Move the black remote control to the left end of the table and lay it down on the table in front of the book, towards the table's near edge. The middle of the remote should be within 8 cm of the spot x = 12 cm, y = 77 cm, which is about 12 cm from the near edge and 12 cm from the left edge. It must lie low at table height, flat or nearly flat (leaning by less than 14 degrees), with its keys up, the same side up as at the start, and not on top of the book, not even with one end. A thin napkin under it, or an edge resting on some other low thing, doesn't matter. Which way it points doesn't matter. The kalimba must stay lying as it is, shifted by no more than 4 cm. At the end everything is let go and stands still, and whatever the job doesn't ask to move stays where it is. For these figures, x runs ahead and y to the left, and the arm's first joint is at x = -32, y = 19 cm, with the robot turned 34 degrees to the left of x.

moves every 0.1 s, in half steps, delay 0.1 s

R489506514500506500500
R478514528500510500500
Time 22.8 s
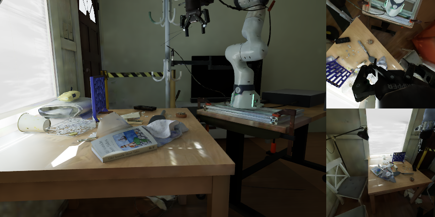C510 R543463514509600504576496435088e636396579

R456528552501520502500
R438538571501528502500
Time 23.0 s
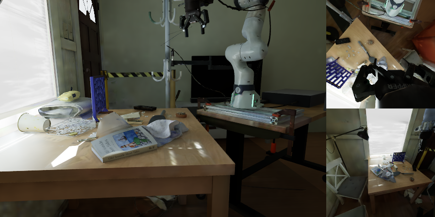C510 R542464515509600504575496434088e636396579

R421552592502536504500
R411560603503542505500
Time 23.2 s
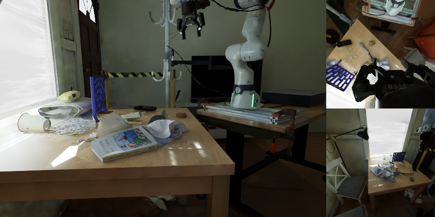C510 R536467522509600503569495428088e635396578

R408568609503546505500
R406572610503548505500
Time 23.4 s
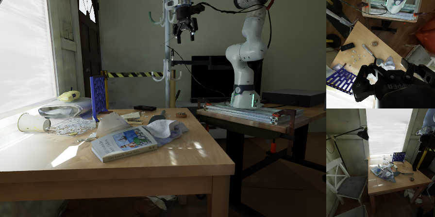C510 R531471528509600502563496423088e633396578

R407574608503548505500
R407576608504548505500
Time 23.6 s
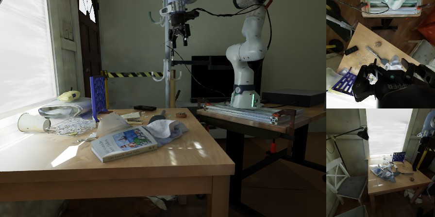C510 R523478539508600500551496414088e630395577

R408578605504546505500
R408580605504546505500
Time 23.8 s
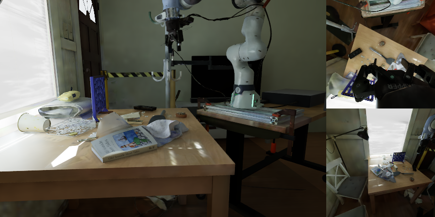C510 R516483547507600500541497409088e626395576

R407584603504546505500
R407586603504548503500
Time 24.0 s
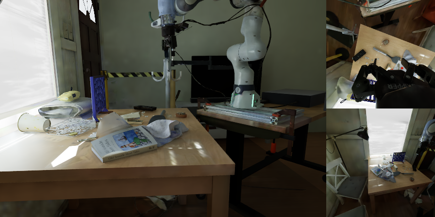C510 R510490555506600500531498405088e622395574

R408588600504548503500
R406590597504548503500
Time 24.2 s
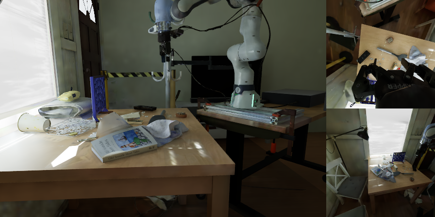C510 R505497563505600500520499402088e616396573

R404592593502548504500
R401594590501548502500
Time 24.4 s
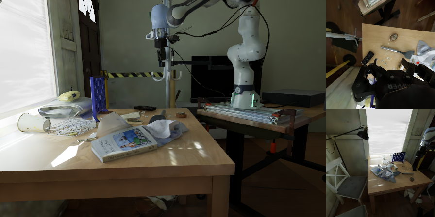C510 R499504570504600500509500400088e609397572

R403598590501550502500
R402602588501550502500
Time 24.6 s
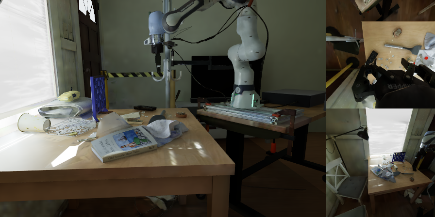C510 R495509575504600499500499400088e604398571

R403610585504548503500
R406614583504548503500
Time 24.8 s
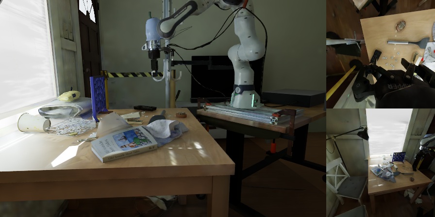C510 R488519583503600499486499401088e594402569

R411622579504548503500
R414628576502548504500
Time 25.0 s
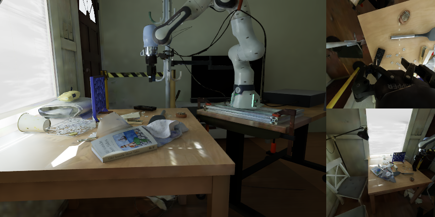C510 R483527589502600499475500403088e586406568

R422626565502546504500
R431622556504544503500
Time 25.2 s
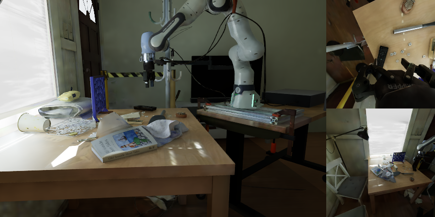C510 R479537594501600499464500407088e578412568

R443610540503534501500
R451598527501526502500
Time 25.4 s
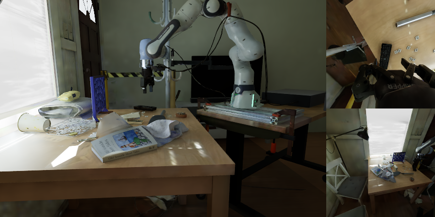C510 R476546598501600500456501410088e571417567

R461578516499518503500
R467562509499512503500
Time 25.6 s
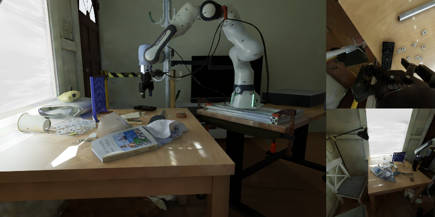C510 R475553600502600501452501412088e567421567

R473540504499508503500
R476524500499506503500
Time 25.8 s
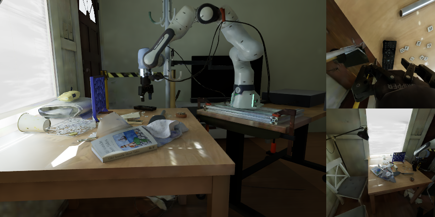C510 R474557600502600501451502413088e565424567

R478512499497504504500
R479504499497504504500
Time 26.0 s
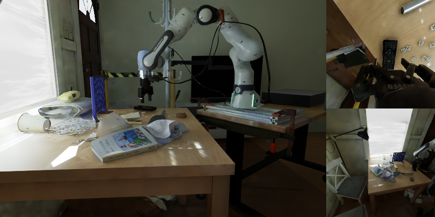C510 R474559600502600501451502413088e564425567

R482500500497504504500
R482500500497504504500
